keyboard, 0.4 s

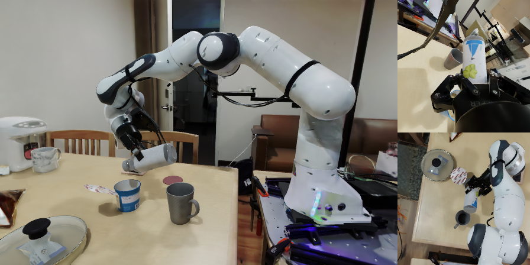R -166 243 618, 58 41 -70, -36 -64 -68, 61. Camera 416, 0 23 97, 100 -2 0

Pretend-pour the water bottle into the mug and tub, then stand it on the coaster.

> x40
